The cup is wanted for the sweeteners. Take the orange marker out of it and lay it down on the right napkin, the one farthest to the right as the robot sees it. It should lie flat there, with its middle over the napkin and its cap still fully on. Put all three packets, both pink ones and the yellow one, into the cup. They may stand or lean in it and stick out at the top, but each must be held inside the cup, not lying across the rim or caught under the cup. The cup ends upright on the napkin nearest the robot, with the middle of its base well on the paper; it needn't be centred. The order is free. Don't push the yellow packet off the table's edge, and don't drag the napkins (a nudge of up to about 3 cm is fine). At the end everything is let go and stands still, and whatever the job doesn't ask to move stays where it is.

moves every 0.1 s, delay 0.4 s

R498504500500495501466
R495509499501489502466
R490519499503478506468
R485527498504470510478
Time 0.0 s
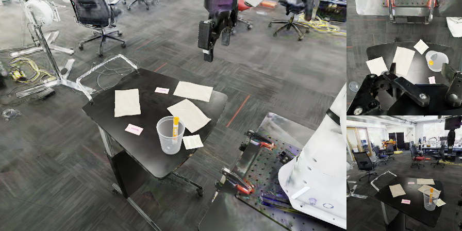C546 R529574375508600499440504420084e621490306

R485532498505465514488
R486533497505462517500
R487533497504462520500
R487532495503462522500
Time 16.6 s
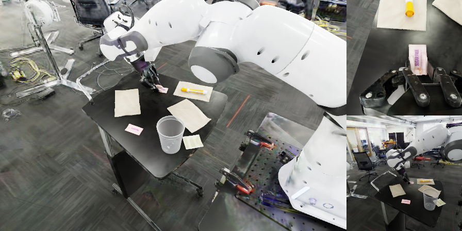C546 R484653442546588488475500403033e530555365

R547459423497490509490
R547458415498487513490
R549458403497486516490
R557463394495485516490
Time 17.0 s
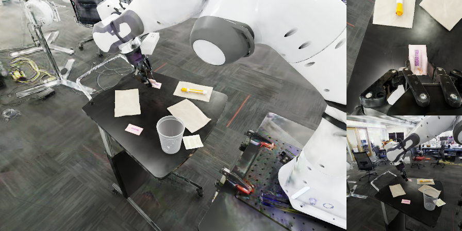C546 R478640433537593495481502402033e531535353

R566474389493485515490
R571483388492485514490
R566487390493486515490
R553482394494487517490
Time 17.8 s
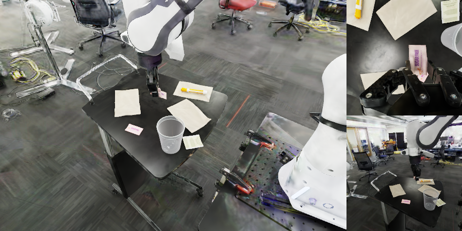C546 R486618390505600503504503400033e568492333

R522509470497495505490
R518508484498497502490
R514505490
R512503493
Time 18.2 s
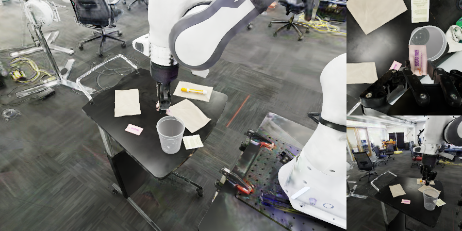C546 R491614366491600499513501401033e591486333

R511503493
R512503493
R511502494
R508501496
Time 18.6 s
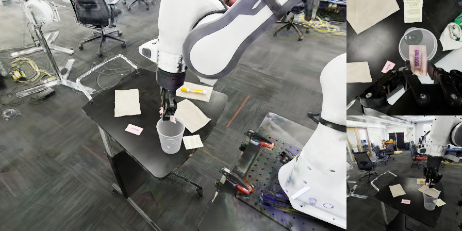C546 R493616362488599498514500401033e595486333

R504499498
hold
hold
hold
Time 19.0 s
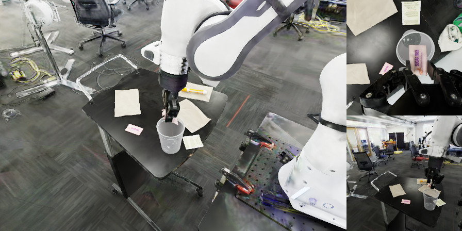C546 R495617361488599497515499401033e597486333

R499501502
R499502502
R499502502
R499502502
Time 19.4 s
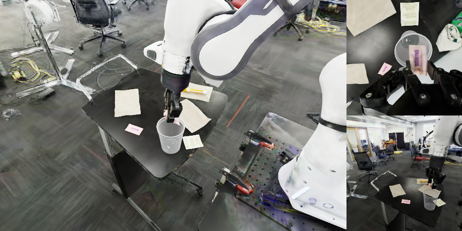C546 R496616360487599497516499401033e599486334

R499501501
R499501501
R499501501
R499511502
R498520503
R498536503
R499548501
R500550500
R500548501
R499537501
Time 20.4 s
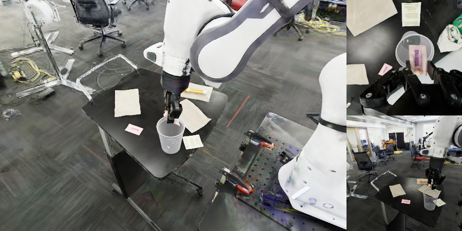C546 R496618361487599497516499401033e596486334

R498528502
R497516502
R496507501
R495501500500501501514
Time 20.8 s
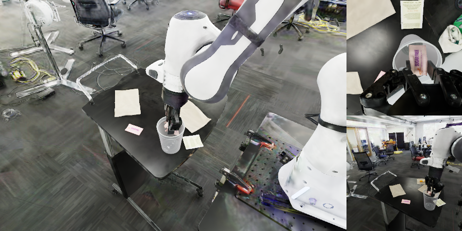C546 R497632360488599496517498401033e583487331

R495499499499501501506
R495499498499501501506
R495499498499501501506
R496500498
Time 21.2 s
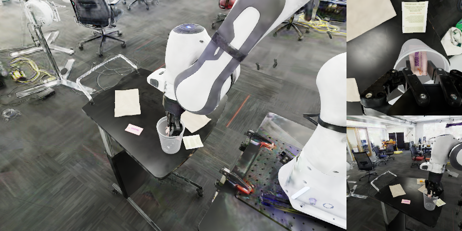C546 R497637361489599498517500401033e576489329

R498500498
hold
hold
hold
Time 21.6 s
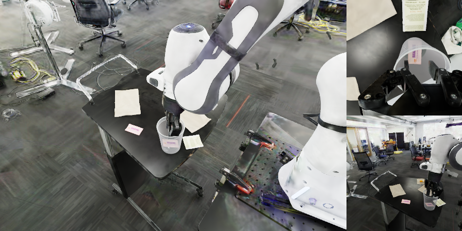C546 R497637361488599497516499401039e576489329

hold
hold
hold
hold
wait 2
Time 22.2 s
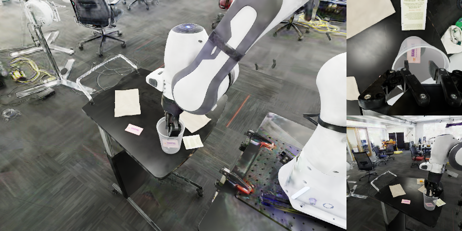C546 R496637361488599497516499401039e575489329

hold
hold
hold
hold
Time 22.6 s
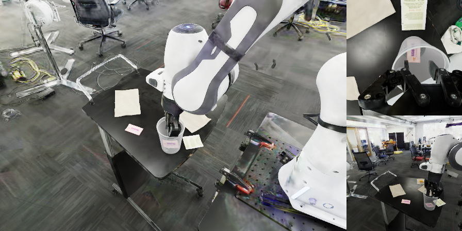C546 R496637361488599497516499401039e575489329

hold
hold
hold
R500489500
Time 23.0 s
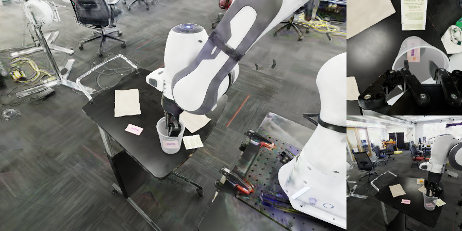C546 R496637361488599497516499401039e575489329

R500478500
R498454501500503497500
R499432501499506494500
R482438512499512488500
R466453522500517483500
R452489531501521476500
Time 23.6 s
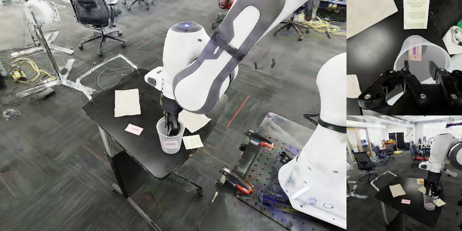C546 R495635361489599499517501401039e577489329

R443523536502524470500
R437553537501525465511
R438567537501523465511
R453565530501517470509
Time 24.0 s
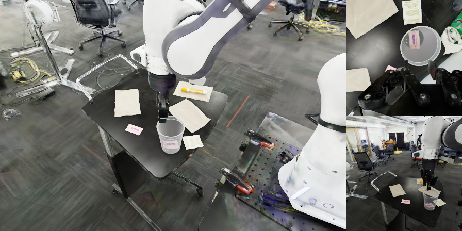C546 R489618365498600496506496400039e582488331

R453566531501515473500
R452557529499514477500
R461536522499512483500
R466522519500509489500
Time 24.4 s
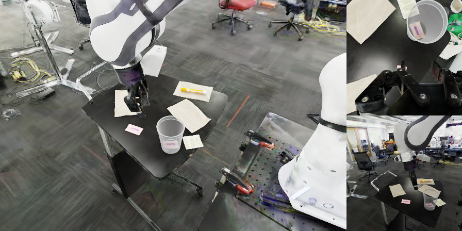C546 R476624372523597489482494402050e553501328

R472512514501507492500
R480501507501505494500
R486495503502504496500
R491492502502503497500
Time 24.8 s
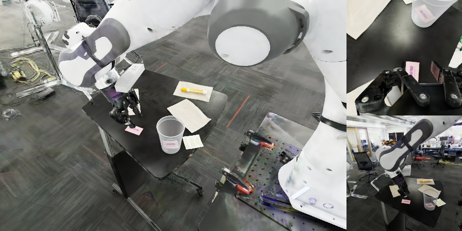C546 R466644380542589483469496405050e529526333

R494490500502503498500
R496490500502503498500
R498490500502503498500
R499492500502502498500
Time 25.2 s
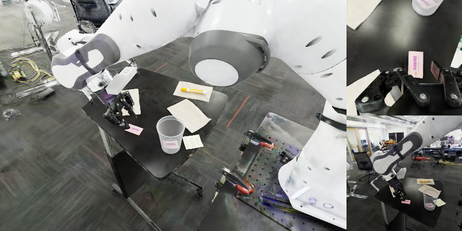C546 R461648382545587480466496406050e524537338

R500496501
R501499502
R502500503
R502501503
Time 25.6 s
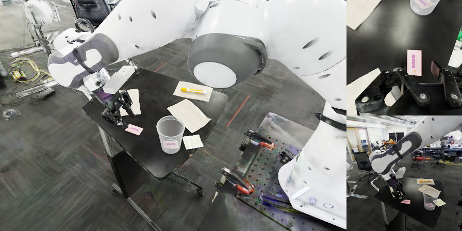C546 R460646382546587480465497407050e523539338

R502500502
R501499502
hold
hold
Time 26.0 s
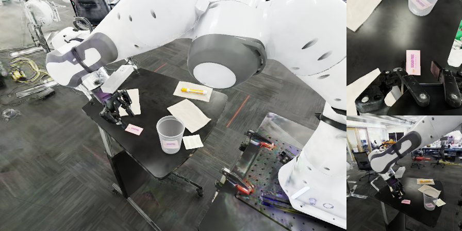C546 R460645382546587480463498407050e523539338

hold
hold
hold
hold
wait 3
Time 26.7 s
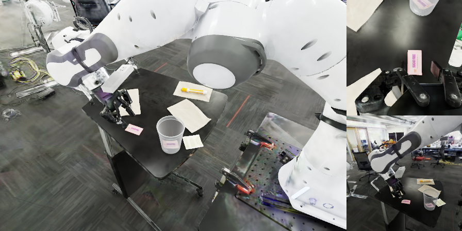C546 R460645382546586481464499407050e523539338

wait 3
R500508500
R499517500
R498525501
R496532501500501501500
R493530501
R492525501499501503500
R490516500499502503500
R489509499498502504500
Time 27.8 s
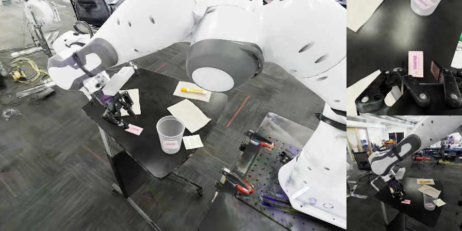C546 R461648382548586481464500407050e523541338

R489505499498502504500
R490504499498503504500
R491504499498503504460
R492505498498503504460
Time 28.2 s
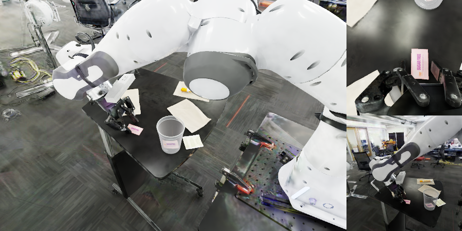C546 R462654383550585483465502406050e521545338

R493505498498503503460
R495504498498502502462
R497504498499501502466
R497504498500501501466
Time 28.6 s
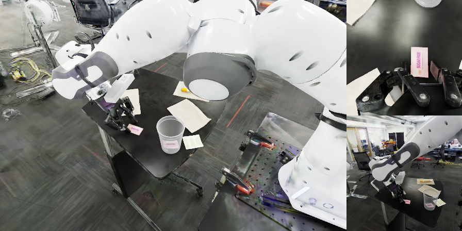C546 R461655383549586483465501406043e521545339

R497503498500500501466
R497503498
R498503498
R498503498
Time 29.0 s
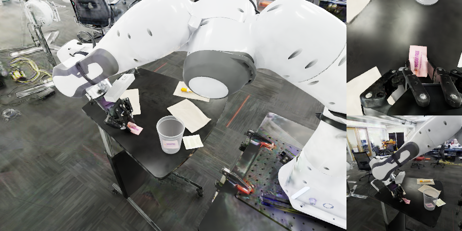C546 R460655383547586481463499407034e522545340

R498503498
R498491498500501501490
R499479498501502502490
R502453497503510507490
R508427494505518512490
R526408488508526516490
R543400479510531518490
R565409466511533518490
R591430452509535515490e625376471
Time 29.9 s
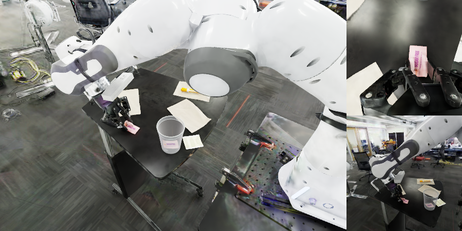C546 R456652384541589481459500409034e523541339

R623466441508536510490e645392489
R640495440509536506490e656413511
R632515442505528502490e636437519
R635528434505525502490e637454530
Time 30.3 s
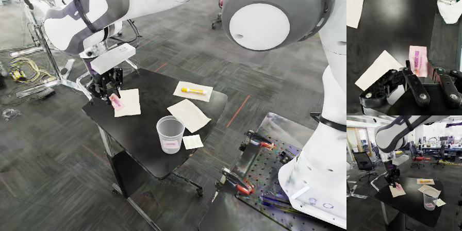C546 R449619386511599491435500424034e537515331

R630533431505521503490
R600527441503513503490
R570521452500508504490
R547516467500505503490
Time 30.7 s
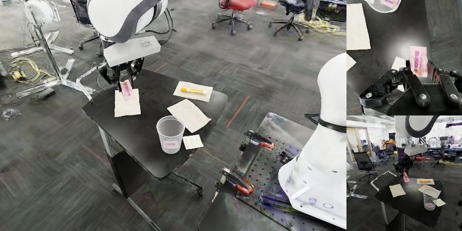C546 R463605382497600503415499447034e562494328

R532512481
R524510489
R519507495
R518505497
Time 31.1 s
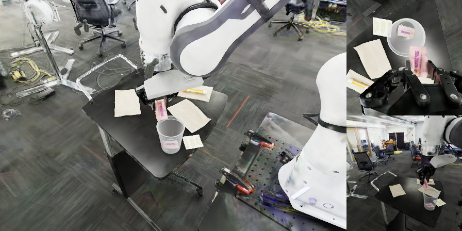C546 R491614367496599511406500466034e590487333

R517504498
R517504498500497498490
R515503497
R511501498
